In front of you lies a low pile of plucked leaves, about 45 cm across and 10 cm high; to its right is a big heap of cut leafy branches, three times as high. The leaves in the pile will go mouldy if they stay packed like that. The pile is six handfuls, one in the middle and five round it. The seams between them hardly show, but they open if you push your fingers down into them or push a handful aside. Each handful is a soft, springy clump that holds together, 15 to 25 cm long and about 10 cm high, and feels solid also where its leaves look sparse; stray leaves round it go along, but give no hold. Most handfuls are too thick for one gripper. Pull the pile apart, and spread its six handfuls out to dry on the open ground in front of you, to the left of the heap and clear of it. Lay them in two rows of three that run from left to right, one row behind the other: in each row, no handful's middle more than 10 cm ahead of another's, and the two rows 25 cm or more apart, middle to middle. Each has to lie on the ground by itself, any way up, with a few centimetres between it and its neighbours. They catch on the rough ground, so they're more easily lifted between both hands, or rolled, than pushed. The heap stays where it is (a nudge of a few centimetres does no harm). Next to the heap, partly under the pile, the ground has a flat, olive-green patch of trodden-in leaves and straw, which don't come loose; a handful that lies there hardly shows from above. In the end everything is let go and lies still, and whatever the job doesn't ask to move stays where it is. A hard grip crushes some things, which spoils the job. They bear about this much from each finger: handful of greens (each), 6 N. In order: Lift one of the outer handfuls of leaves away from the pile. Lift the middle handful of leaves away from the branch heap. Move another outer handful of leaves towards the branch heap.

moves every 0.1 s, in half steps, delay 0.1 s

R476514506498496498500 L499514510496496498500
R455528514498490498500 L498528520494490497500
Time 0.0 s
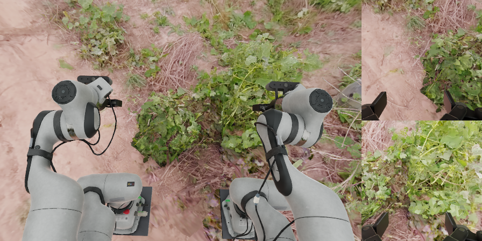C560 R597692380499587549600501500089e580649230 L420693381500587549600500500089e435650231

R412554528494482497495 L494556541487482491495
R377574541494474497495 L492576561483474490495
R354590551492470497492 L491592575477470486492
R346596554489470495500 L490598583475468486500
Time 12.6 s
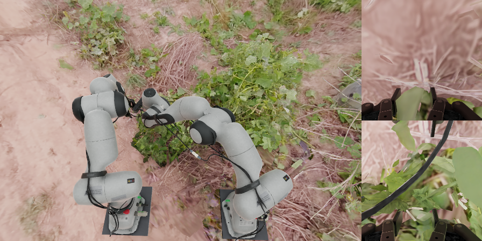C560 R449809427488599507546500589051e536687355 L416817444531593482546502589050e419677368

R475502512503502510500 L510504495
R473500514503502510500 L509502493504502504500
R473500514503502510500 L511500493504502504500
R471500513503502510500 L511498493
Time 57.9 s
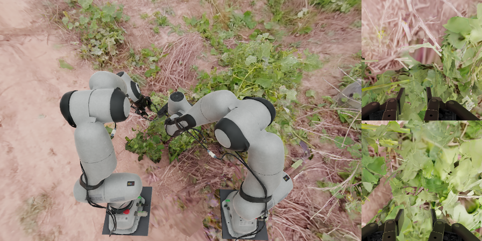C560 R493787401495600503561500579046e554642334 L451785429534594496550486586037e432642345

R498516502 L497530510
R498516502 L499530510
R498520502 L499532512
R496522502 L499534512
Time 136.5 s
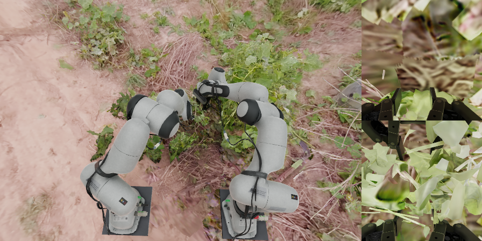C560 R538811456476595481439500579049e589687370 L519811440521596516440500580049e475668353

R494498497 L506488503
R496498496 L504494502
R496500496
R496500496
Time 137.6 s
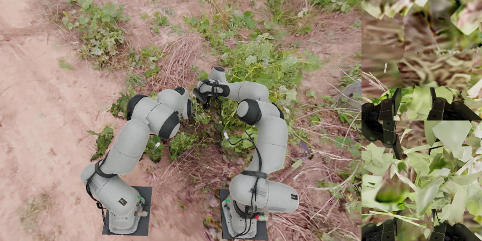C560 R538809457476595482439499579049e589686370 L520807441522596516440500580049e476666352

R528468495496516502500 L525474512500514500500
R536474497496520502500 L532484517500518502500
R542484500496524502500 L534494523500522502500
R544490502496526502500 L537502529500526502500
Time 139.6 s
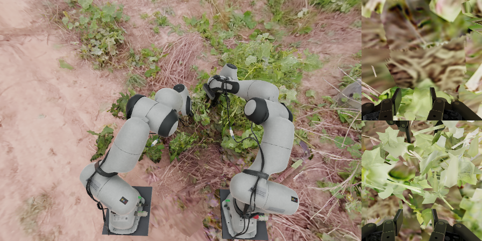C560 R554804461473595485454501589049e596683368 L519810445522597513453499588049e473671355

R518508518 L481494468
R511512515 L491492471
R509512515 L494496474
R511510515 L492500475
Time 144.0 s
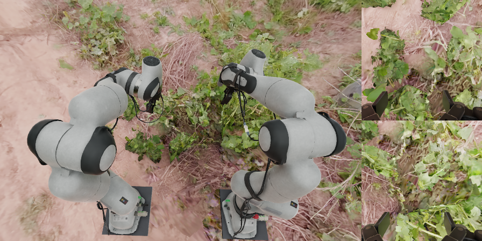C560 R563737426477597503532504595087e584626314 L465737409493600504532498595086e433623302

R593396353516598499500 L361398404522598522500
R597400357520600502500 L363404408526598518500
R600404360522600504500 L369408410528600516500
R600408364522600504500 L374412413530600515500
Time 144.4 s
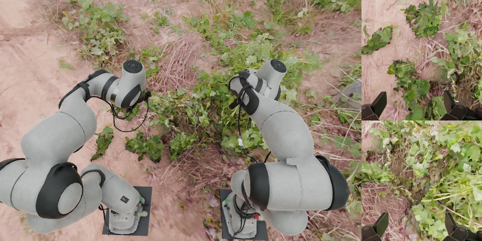C560 R576720406482596521576500564089e567626278 L444720397487597519577498564089e415628274

R599414370523598506500 L380416417530598515500
R595416377521598506500 L386418420532594515500
R579432396518580504500 L408432434527576514500
R563444416514564503500 L427444446525560512500
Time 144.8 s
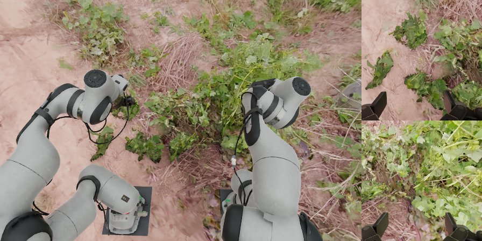C560 R591708389492593537598500521089e553638254 L428708386497594533598496520089e399644249

R539466446510540499500 L453464466519536512500
R521480470504524498500 L470480481513518513500
R511490485502514498500 L479492492509506513500
R507494493500508498500 L480498498505502514500
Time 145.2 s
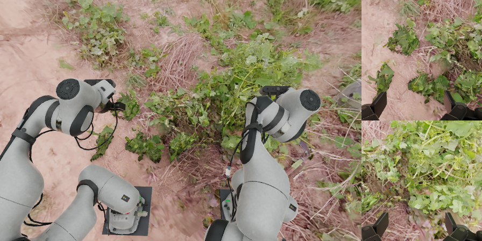C560 R596703381499590543600501502089e544649245 L423702381506591540600494499089e392659238

R508494495500506498500 L478496500505500514500
R506492495 L476494500505500514500
R506492495 L482492500505500510500
R504492496 L488494497503498506500
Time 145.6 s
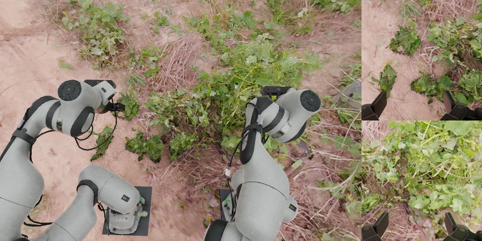C560 R597703381499590543600501500089e544649245 L421703381503591541600498498089e392659238

R502494496 L492494497
R500494496 L493496495
L495498494
L500500496
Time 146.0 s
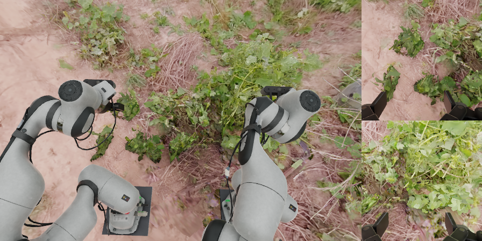C560 R597703381500590543600500499089e543650245 L420702381500591542600500499089e393659238

hold
L504502498
hold
hold
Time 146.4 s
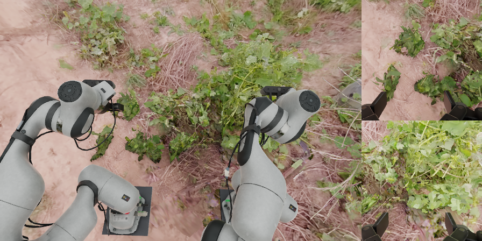C560 R597702380501590543600500499089e542651244 L420702381500591542600500499089e393660237

hold
hold
hold
hold
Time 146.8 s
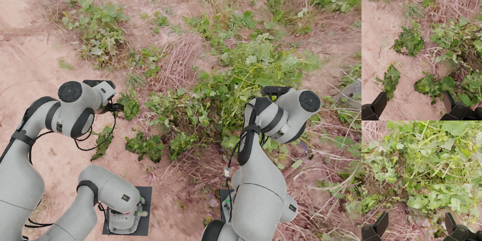C560 R597702380501590543600500499089e542651244 L420702381500591542600500499089e393660237

hold
hold
hold
hold
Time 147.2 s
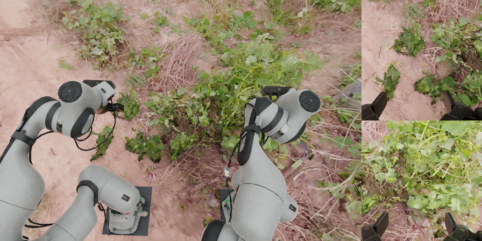C560 R597702380501590543600500499089e542651244 L420702381500591542600500499089e393660237

hold
hold
hold
hold
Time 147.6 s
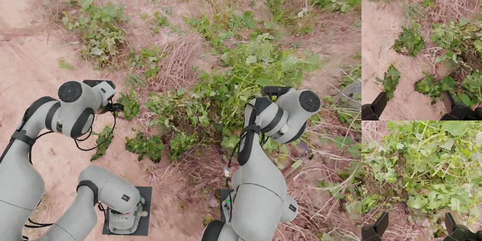C560 R597702380501590543600500499089e542651244 L420702381500591542600500499089e393660237

done
